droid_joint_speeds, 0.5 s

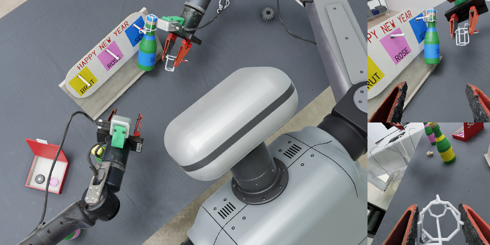R joints 22 141 -98 61 -63 -67, 418 -113 174, -35 87 -34, 87 16 -47, 37. L joints -12 123 -28 92 50 -60, 352 86 226, 61 -71 -35, -78 -61 -13, 56. Camera 90 121 1064, 18 -15 -97, -64 -76 0

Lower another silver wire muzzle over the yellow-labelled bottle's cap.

[-0.24, 0.03, 0.52, 0.83, 0.54, 0.15, 1.00, 0.42, 0.00, -0.11, 1.22, -0.49, 0.05, 0.33]
